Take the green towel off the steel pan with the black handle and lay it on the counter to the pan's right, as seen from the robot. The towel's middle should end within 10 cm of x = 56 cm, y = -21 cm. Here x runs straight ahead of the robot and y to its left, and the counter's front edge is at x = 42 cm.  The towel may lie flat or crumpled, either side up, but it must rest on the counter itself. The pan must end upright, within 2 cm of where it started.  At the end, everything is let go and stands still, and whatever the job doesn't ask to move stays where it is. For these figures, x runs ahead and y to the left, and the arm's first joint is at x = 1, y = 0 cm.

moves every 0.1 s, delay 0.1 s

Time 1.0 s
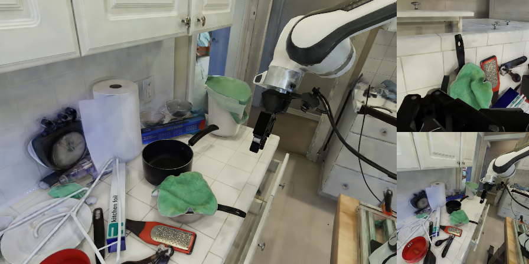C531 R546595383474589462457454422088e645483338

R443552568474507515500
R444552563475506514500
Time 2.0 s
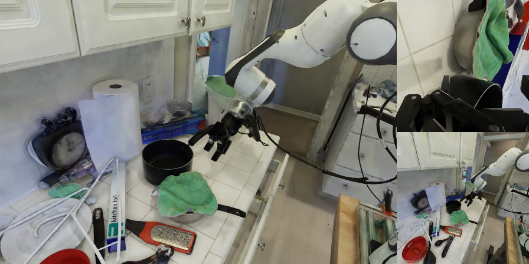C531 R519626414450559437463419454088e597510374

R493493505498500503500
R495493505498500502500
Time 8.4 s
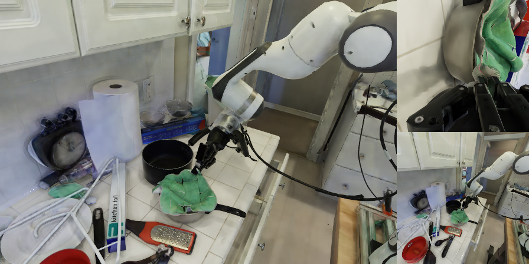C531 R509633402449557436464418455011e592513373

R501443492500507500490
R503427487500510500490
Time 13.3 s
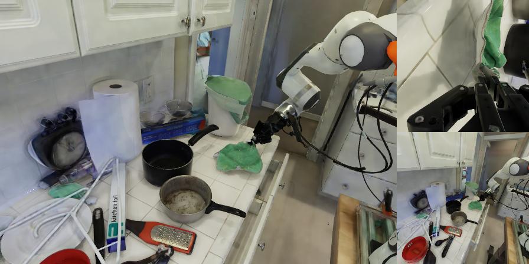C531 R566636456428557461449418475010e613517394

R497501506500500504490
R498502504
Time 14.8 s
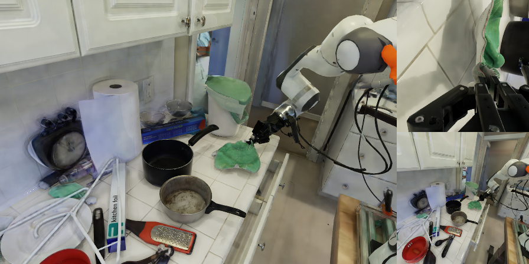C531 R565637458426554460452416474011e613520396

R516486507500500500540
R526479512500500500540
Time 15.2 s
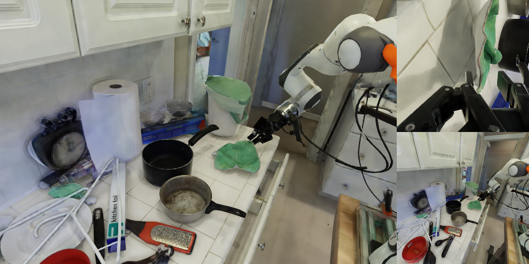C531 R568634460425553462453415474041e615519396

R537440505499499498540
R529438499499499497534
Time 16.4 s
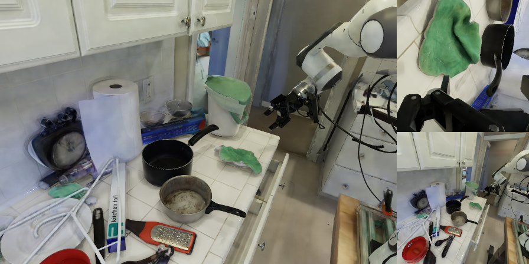C531 R579614462426554460453416474088e622509391

R501498501
R501498501
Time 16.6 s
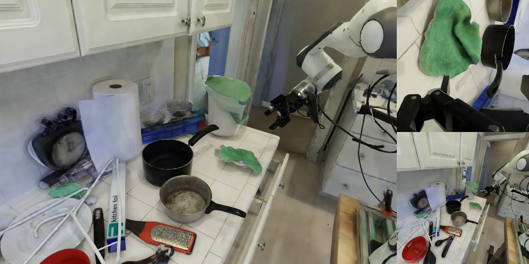C531 R579614462426554460452416474088e622509391

hold
hold
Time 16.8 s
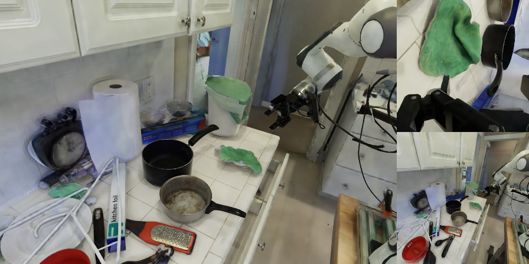C531 R579613462426554460452416474088e622509390

hold
hold
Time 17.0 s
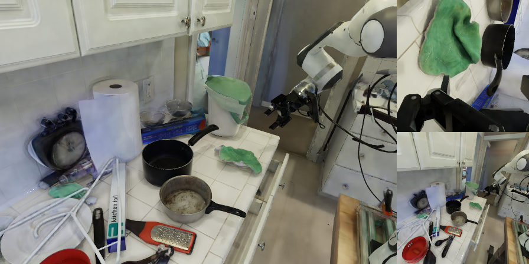C531 R579613462426554460452416474088e622509390

hold
hold
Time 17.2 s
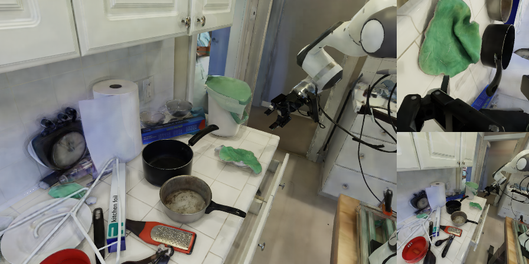C531 R579613462426554460452416474088e622509390

hold
hold
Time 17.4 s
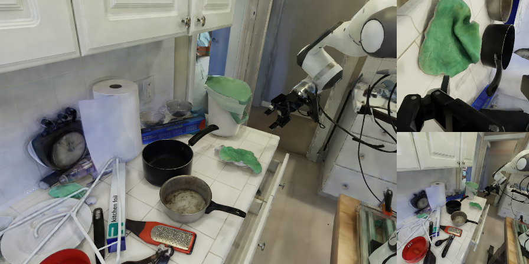C531 R579613462426554460452416474088e622509390

hold
hold
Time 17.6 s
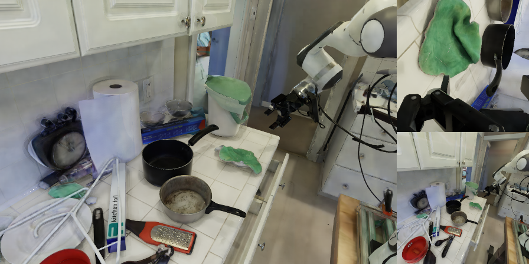C531 R579613462426554460452416474088e622509390

hold
hold
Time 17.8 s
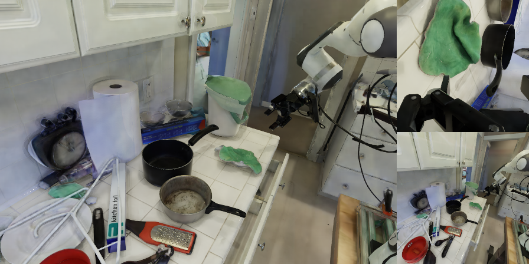C531 R579613462426554460452416474088e622509390

hold
hold
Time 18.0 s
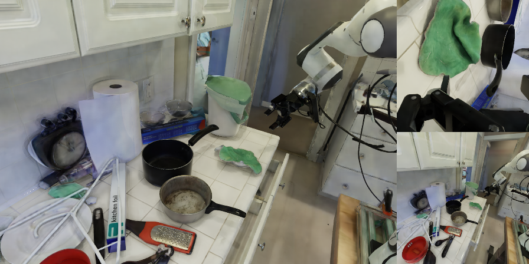C531 R579613462426554460452416474088e622509390

hold
hold
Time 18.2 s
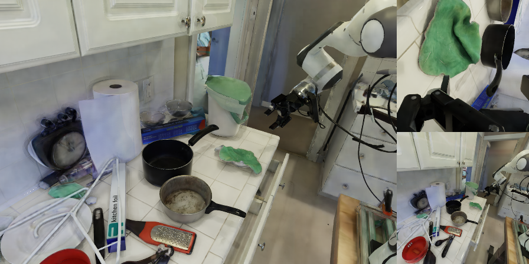C531 R579613462426554460452416474088e622509390

done
